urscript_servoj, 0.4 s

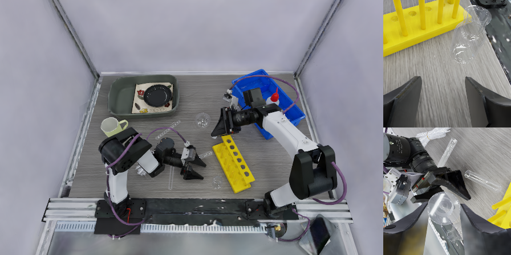R joints 16 86 65 -37 -50 10, 263 -84 179, 10 84 -54, 42 -53 -74, 38. L joints -43 112 25 69 58 9, 155 -30 37, -20 -97 -16, -98 19 12, 54. Camera -171 -10 951, 51 3 -86, 1 -100 -2
servoj([0.2847, 1.5067, 1.1305, -0.6389, -0.8805, 0.1784]) # right
rq_move(143) # right
servoj([-0.7489, 1.9483, 0.4358, 1.2041, 1.0175, 0.1495]) # left
rq_move(96) # left

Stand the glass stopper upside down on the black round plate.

servoj([0.2500, 1.6489, 1.2763, -0.5648, -1.0342, 0.4991]) # right
rq_move(255) # right
servoj([-0.6446, 1.8726, 0.4180, 1.5113, 0.9818, -0.1088]) # left
rq_move(95) # left
